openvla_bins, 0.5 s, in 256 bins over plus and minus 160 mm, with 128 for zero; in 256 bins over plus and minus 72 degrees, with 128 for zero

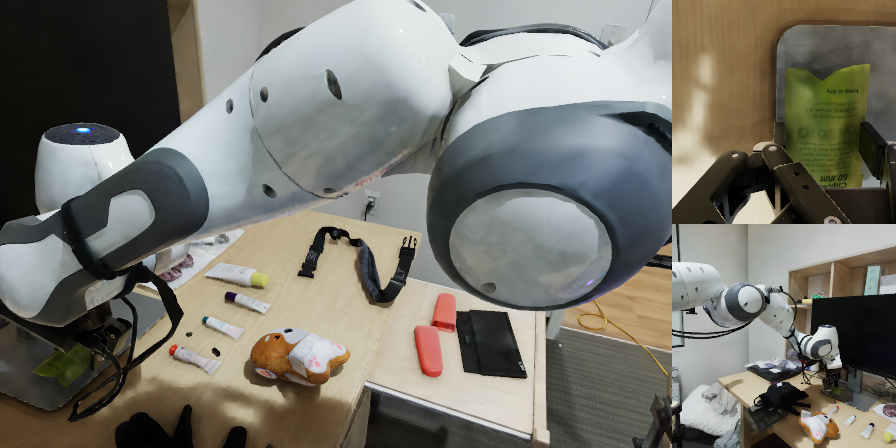R -361 180 654, -30 80 52, -90 -42 13, 54. Camera 519, 5 -88 -46

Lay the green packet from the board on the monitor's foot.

128 133 130 128 128 128 41
